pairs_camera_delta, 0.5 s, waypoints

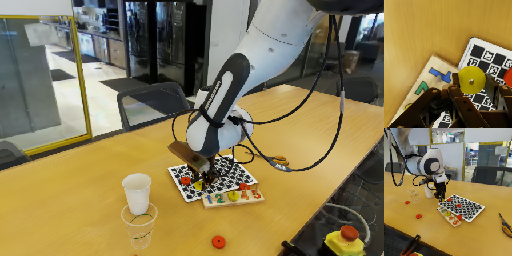R 28 189 844, -8 86 50, -69 -41 59, 37. Camera 593, 4 -90 -42

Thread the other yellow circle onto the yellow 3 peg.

position x=+97 y=-20 z=-20 rotation rx=+0.2 ry=-1.0 rz=+0.5 grip=-37
